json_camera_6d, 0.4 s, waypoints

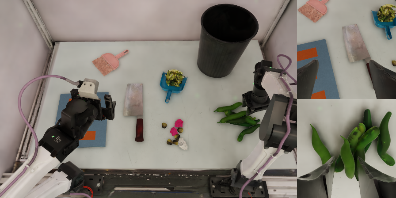R 422 44 1010, 27 47 84, 14 84 -52, 35. L -168 6 862, 26 -63 73, 97 17 -19, 83. Camera 968, -2 -51 -86
{"right": {"position": [0.422, 0.044, 1.010], "rotation": [0.954, -0.253, -0.160, 0.137, 0.844, -0.518], "gripper": 0.035}, "left": {"position": [-0.168, 0.006, 0.862], "rotation": [0.006, -0.758, -0.652, 0.967, 0.171, -0.190], "gripper": 0.083}}

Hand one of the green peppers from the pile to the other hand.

{"right": {"position": [0.421, 0.055, 1.034], "rotation": [0.950, -0.275, -0.150, 0.164, 0.844, -0.511], "gripper": 0.035}, "left": {"position": [-0.168, 0.006, 0.862], "rotation": [0.005, -0.758, -0.653, 0.967, 0.171, -0.190], "gripper": 0.083}}
